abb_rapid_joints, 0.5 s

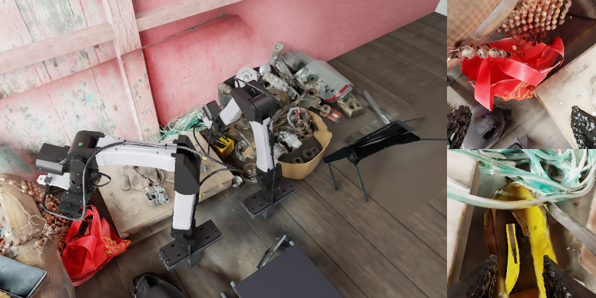R joints 3 108 47 5 9 -8, 406 -184 -2, 55 -15 -82, 7 -97 23, 43. L joints 56 81 88 -77 2 5, 171 413 254, 21 26 -94, 76 -65 -1, 93. Camera -499 377 1064, 56 -38 -74, -56 -83 0
T_ROB_R: MoveAbsJ [2.5,107.9,46.7,5.0,9.4,-8.5], vmax, fine, tool0;
T_ROB_R: g_MoveTo 43.3;
T_ROB_L: MoveAbsJ [55.9,81.4,88.4,-77.3,2.1,5.5], vmax, fine, tool0;
T_ROB_L: g_MoveTo 92.8;

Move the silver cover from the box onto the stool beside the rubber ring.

T_ROB_R: MoveAbsJ [0.4,79.8,52.3,-31.2,4.8,-13.9], vmax, fine, tool0;
T_ROB_R: g_MoveTo 44.4;
T_ROB_L: g_MoveTo 94.0;
